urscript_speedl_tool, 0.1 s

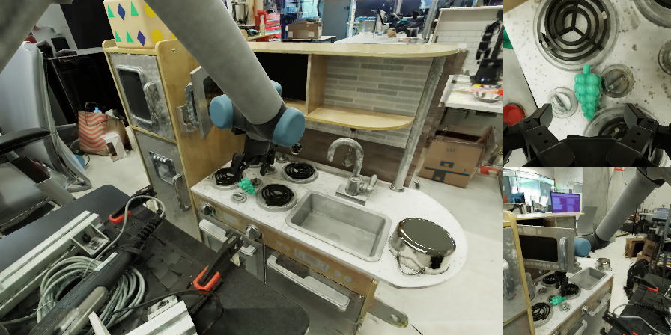R -26 449 650, -20 98 6, 84 14 53, 85. Camera 514, -3 54 84, 100 5 0

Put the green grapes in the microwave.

speedl(in_tool([0.003, 0.002, 0.052, 0.01, -0.02, 0.01]), a=5)
rq_move(1)
